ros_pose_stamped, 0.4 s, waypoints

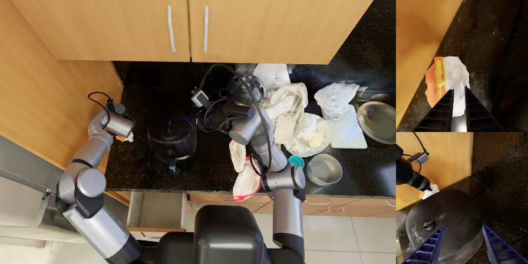R 534 89 345, 49 72 -49, 83 -56 0, 60. L 546 402 159, 43 22 -88, 45 -89 0, 18. Camera 57 36 1122, 44 2 -90, 3 -100 -1
right_pose: {position: {x: 0.5336, y: 0.0886, z: 0.3454}, orientation: {x: -0.764, y: -0.403, z: -0.445, w: 0.236}}
right_gripper: {position: 0.0598}
left_pose: {position: {x: 0.5459, y: 0.4018, z: 0.1590}, orientation: {x: -0.942, y: -0.224, z: -0.243, w: 0.058}}
left_gripper: {position: 0.0181}

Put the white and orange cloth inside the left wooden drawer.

right_pose: {position: {x: 0.5337, y: 0.0885, z: 0.3453}, orientation: {x: -0.764, y: -0.403, z: -0.446, w: 0.236}}
right_gripper: {position: 0.0602}
left_pose: {position: {x: 0.4072, y: 0.4319, z: 0.1680}, orientation: {x: -0.989, y: -0.045, z: -0.126, w: 0.058}}
left_gripper: {position: 0.0000}
